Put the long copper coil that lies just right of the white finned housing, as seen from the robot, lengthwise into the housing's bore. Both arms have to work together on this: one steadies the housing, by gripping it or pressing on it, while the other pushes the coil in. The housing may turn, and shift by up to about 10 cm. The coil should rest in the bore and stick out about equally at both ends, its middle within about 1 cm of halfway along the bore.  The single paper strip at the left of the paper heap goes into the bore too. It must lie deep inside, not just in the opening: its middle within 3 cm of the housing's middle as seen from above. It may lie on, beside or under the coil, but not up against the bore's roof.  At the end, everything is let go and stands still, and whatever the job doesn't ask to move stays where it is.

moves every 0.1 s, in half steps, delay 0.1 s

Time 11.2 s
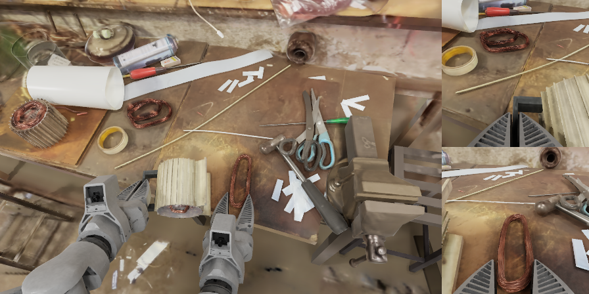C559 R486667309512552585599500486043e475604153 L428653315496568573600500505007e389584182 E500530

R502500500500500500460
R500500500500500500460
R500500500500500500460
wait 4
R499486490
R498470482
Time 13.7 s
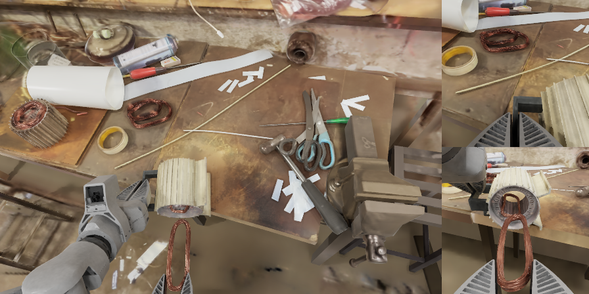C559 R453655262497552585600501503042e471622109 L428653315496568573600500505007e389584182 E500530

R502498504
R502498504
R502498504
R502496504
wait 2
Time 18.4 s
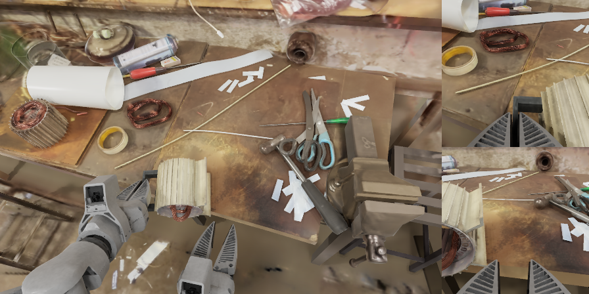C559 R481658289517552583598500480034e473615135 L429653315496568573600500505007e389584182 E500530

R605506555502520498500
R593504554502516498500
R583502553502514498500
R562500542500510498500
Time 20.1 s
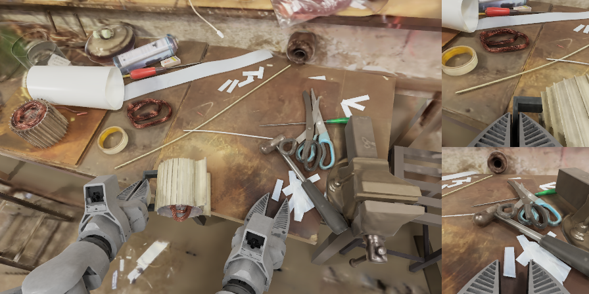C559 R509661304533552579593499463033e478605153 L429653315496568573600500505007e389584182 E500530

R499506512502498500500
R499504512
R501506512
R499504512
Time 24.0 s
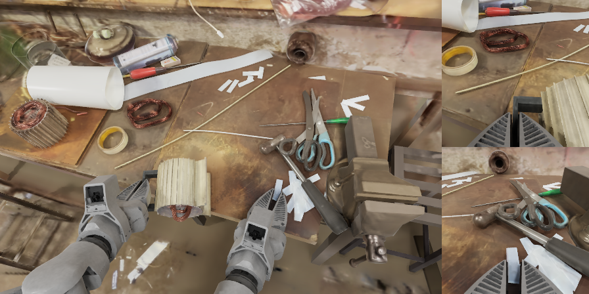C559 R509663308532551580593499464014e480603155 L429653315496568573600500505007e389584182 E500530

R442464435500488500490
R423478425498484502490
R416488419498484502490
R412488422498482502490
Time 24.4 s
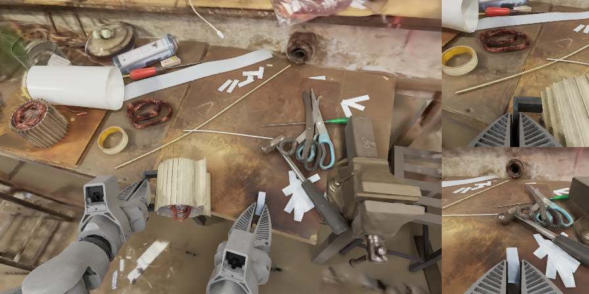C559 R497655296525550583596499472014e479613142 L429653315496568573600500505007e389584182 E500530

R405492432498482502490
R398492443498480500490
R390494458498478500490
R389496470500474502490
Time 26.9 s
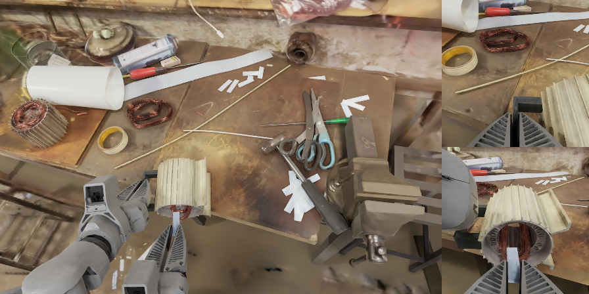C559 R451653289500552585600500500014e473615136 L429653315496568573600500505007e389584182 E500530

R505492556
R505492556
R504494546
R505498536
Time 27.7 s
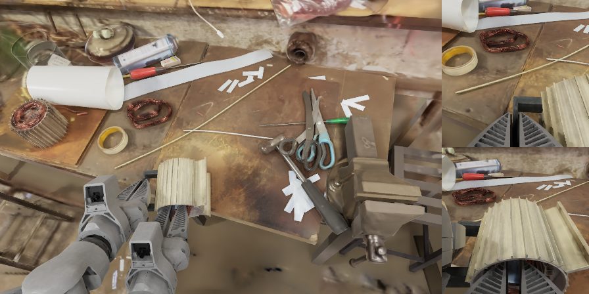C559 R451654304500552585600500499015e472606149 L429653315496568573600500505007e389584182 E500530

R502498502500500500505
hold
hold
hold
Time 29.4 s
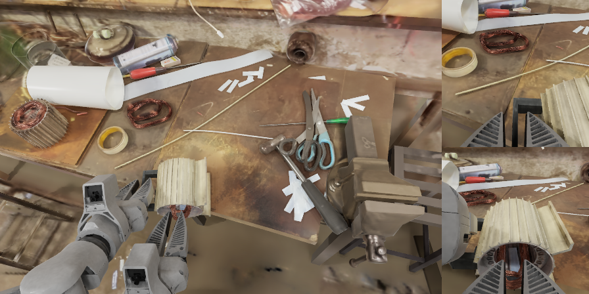C559 R452650292500551586600501499020e474614139 L429653315496568573600500505025e388585181 E500530

R504514457498500498518 L501476484e485514493
R506512459498500498527 L500468476502500500500e481528486
R504512459498500498519 L488464475504500502500
R504514459498500498526 L489468473514500501514
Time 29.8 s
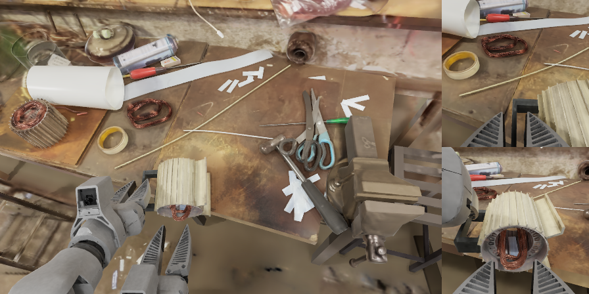C559 R452651285500550586600501499052e476617132 L428645312496567575600501505025e385591178 E500530

R504514459498500498518 L490472475524500500514
R505512465496500498519 L486486477520500500513
R503512472496500498512 L482490484514498501507
R505508486498500498506 L489494493508498501500
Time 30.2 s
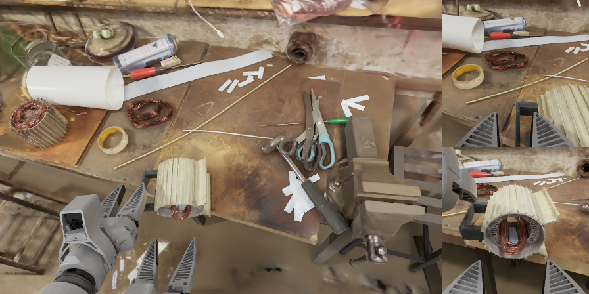C559 R452651279500551586600501500076e476619128 L427641308497557582600500504041e382600171 E500530

R505510493 L494500499
R504508496 L494498503
R504508496 L494496503
R504506496 L494496503
R502506498 L494496503
R502504498 L496498502
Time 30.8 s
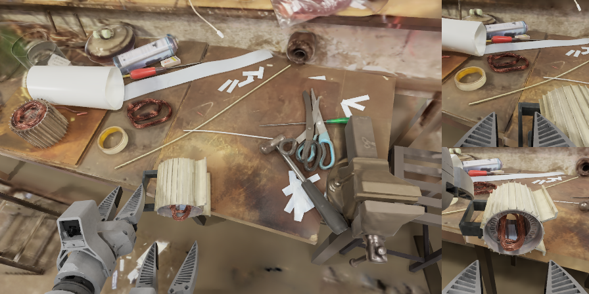C559 R453652278500551586600500500079e476620127 L427640307496555583600500505043e381602169 E500530

R502504498
hold
hold
hold
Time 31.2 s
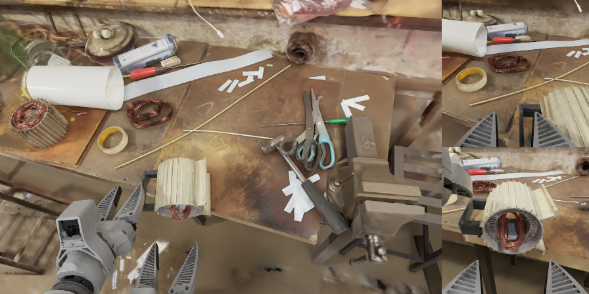C559 R453652278500552586600500500079e476620127 L426640307496555584600500505043e381602169 E500530

hold
hold
hold
hold
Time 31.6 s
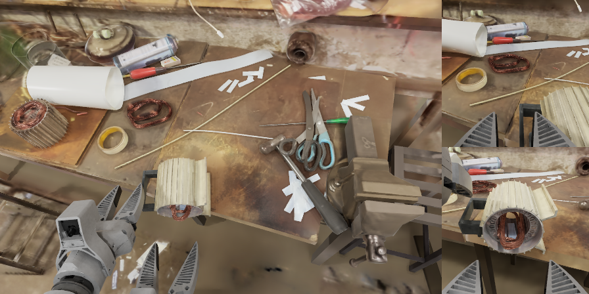C559 R453652277500552586600500500079e476620127 L426640307496555584600500505043e381602169 E500530

hold
hold
hold
hold
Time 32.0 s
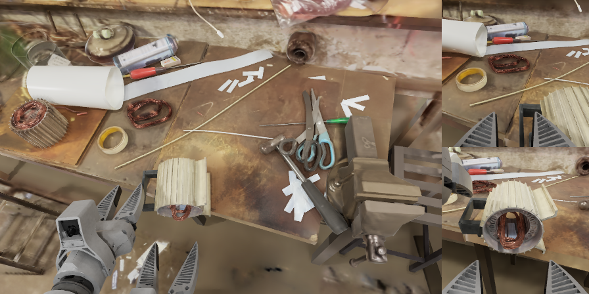C559 R453652277500552586600500500079e476620127 L426640307496555584600500505043e381602169 E500530

hold
hold
hold
hold
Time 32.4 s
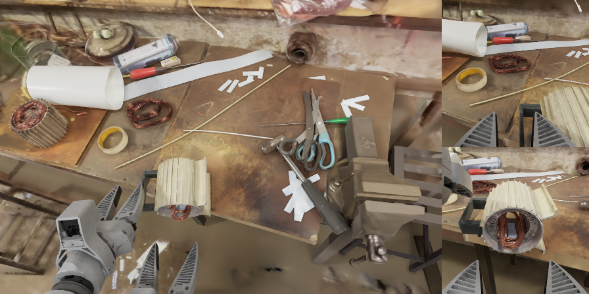C559 R453652277500552586600500500079e476620127 L426640307496555584600500505043e381602169 E500530

done
